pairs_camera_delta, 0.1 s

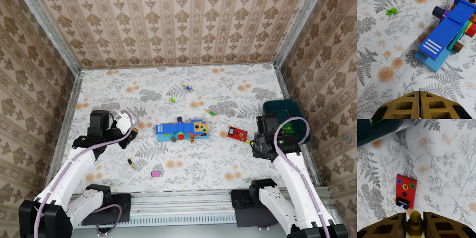R 321 99 852, 17 8 98, -16 99 -5, 18. L -179 50 885, 56 -12 82, 69 62 -37, 0. Camera 939, -2 -49 -87

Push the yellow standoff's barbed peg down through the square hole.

R: position x=-10 y=-24 z=-9 rotation rx=+8.6 ry=+3.4 rz=-10.7 grip=-14 | L: position x=+0 y=+0 z=+0
